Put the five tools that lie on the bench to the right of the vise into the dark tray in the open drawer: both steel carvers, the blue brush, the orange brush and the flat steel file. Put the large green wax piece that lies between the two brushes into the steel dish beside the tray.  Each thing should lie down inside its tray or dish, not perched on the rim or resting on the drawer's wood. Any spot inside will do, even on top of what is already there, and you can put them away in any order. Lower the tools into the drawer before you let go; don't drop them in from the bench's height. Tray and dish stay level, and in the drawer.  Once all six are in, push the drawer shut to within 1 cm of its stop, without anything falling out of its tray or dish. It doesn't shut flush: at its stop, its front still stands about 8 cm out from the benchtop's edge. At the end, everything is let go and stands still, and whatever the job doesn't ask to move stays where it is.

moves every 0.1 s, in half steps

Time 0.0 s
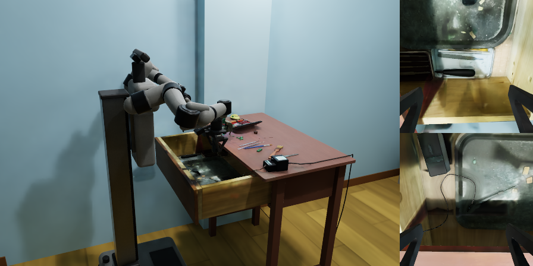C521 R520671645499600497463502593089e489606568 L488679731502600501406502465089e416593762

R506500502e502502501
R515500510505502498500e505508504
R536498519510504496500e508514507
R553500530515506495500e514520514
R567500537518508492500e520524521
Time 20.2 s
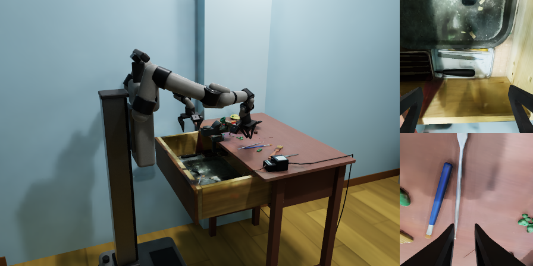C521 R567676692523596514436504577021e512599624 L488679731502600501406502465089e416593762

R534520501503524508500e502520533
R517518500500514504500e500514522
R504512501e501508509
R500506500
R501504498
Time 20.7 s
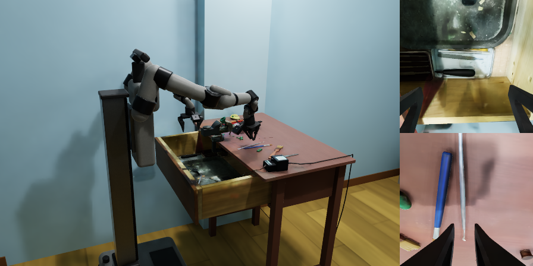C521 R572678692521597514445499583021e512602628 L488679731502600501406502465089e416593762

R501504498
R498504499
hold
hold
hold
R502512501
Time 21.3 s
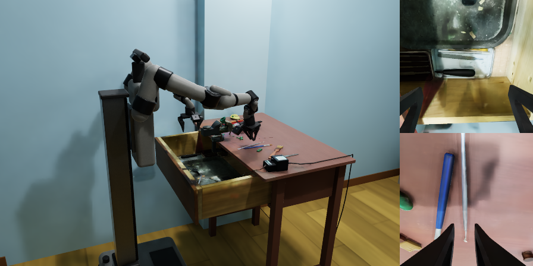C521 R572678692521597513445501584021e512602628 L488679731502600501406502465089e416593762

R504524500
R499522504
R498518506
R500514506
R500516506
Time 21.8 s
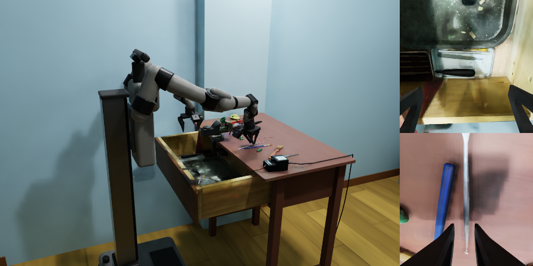C521 R572684691521597512445501583021e512605629 L488679731502600501406502465089e416593762

R500516504
R500512506
R501508507
R501504507
R500504506
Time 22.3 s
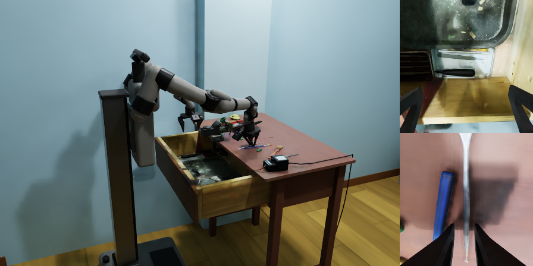C521 R572686691521597512445501583021e512607630 L488679731502600501406502465089e416593762

R500506506
R500508504
R500508504502500501478
R499508504502500501479
R500506500500500500492
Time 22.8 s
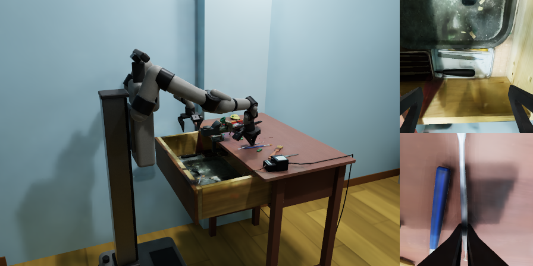C521 R572686692521597513445501583005e512607630 L488679731502600501406502465089e416593762

R501502498500500500495
R499500497500500500496
R499500497502500501495
R499492497
R499482497
R501472498
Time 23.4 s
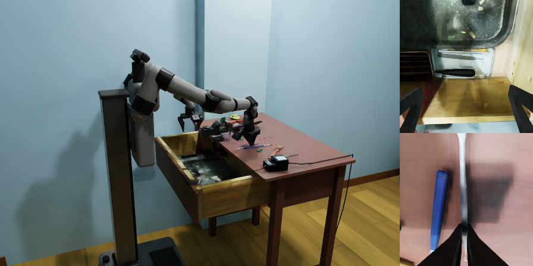C521 R572685692520597514445500583005e512606629 L488679731502600501406502465089e416593762

R504464500
R505464498
R503466497
R501472496
R501484498
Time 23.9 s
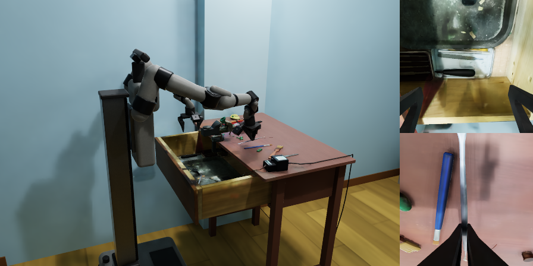C521 R572678692521597514445500584005e512603628 L488679731502600501406502465089e416593762

R501494498
hold
hold
R498494499499498497496e500494496
R490484498498490495496e500484485
R479470498499480493496e496472473
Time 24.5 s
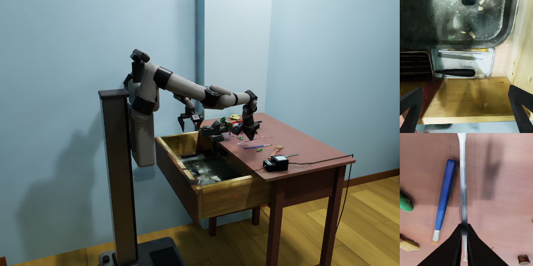C521 R570677691521597513440503580005e511600626 L488679731502600501406502465089e416593762

R465462497501472492496e493460458
R445468487500468494496e488450448
R419480470497464501496e483446439
R396490452497464507496e477442435
R378498438499468514496e471442432
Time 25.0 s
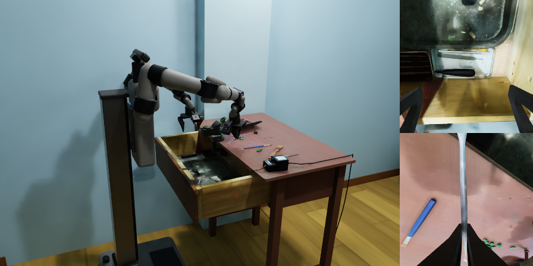C521 R550674686516597516419503559005e509590615 L488679731502600501406502465089e416593762

R367502428496472520496e466446435
R369500428497478523496e465452441
R379498441499484523496e465460452
R406496454501490520496e472468463
R443492475504496512496e480480475
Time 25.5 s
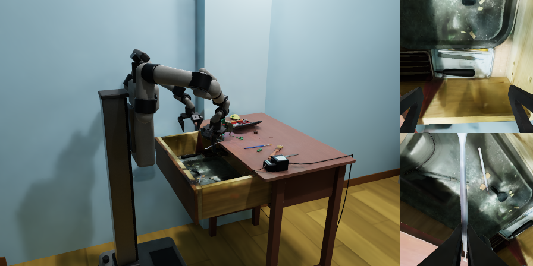C521 R518677669493599513410488542005e501580602 L488679731502600501406502465089e416593762

R481492494e490490487
R499494502
R500496504
R500496504
R500496504
R500496504
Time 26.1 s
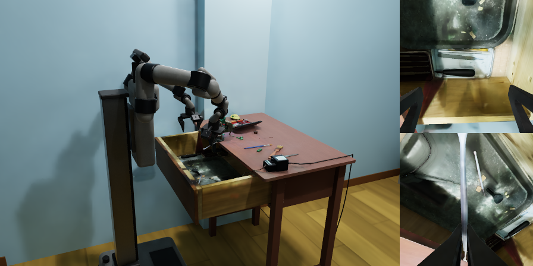C521 R515676668491599514410486542005e500579600 L488679731502600501406502465089e416593762

R499496504
hold
R501512503501498498496e506508502
R507552503500496496496e516534509
R511602504497490490496e530568516
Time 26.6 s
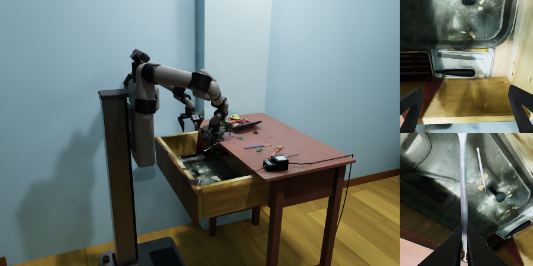C521 R517681669494599515409488540005e501583601 L488679731502600501406502465089e416593762

R501646509498486488496e538602524
R482668519501484487496e533624524
R458672529505482487496e522636526
R438662538511480489496e507634525
R428638540512482492496e496622522
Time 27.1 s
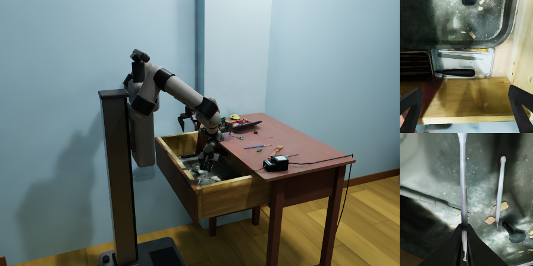C521 R511720675504598520403499525005e507610606 L488679731502600501406502465089e416593762

R432604535509486495496e488598519
R452562528508492497496e490562513
R479526515e495526507
R500506504
R506502500
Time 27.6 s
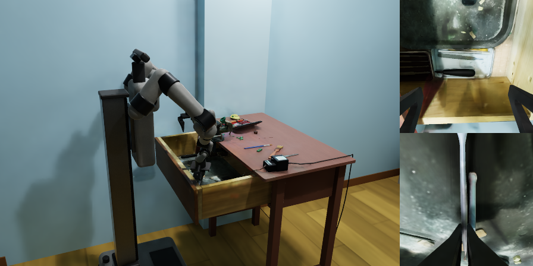C521 R502731679504597524402499520005e505623608 L488679731502600501406502465089e416593762

R506502502
R506502502
R504502501
hold
hold
R502500501500500500514
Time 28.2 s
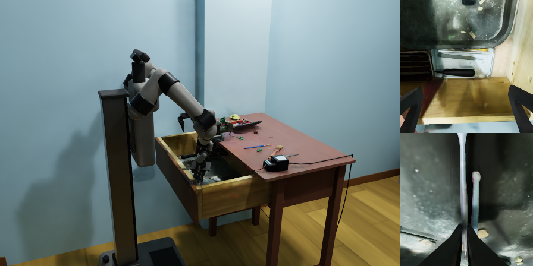C521 R503732679505597524402500520006e505623608 L488679731502600501406502465089e416593762

R502500501500500500514
R500500500498500499511
hold
hold
hold
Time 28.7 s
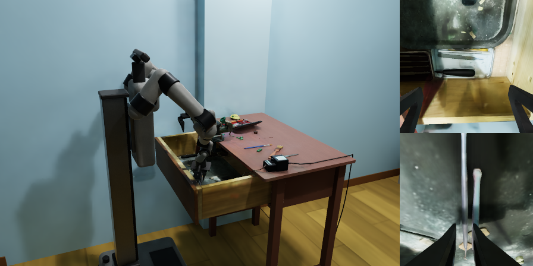C521 R503732679506597524402501520017e505623608 L488679731502600501406502465089e416593762

hold
hold
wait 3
R510492497499502502500e503492499
R532466496495508502500e508470501
R559430491493514501500e514438501
